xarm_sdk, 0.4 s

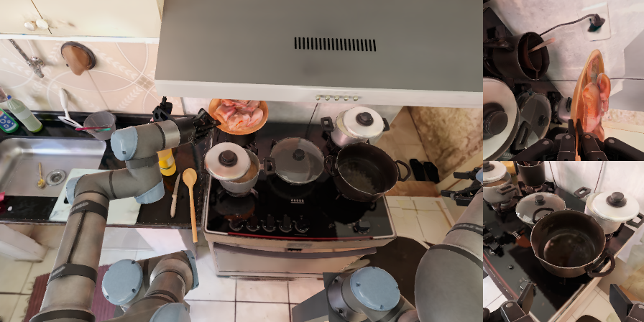R 281 -602 334, 50 50 -70, 70 -71 0, 88. L 440 115 398, 62 -66 -43, 25 -36 90, 5. Camera -138 37 1062, 55 -1 -83, 2 -100 2
right.set_servo_cartesian([280.6, -602.3, 334.3, -179.9, -45.3, 44.7])
right.set_gripper_position(850)
left.set_servo_cartesian([439.7, 114.5, 398.0, 115.6, -3.1, 41.6])
left.set_gripper_position(45)

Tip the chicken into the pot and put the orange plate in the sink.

right.set_servo_cartesian([280.7, -602.4, 334.3, -179.9, -45.3, 44.8])
left.set_servo_cartesian([436.4, 111.8, 396.2, 115.4, -2.9, 41.6])
left.set_gripper_position(0)
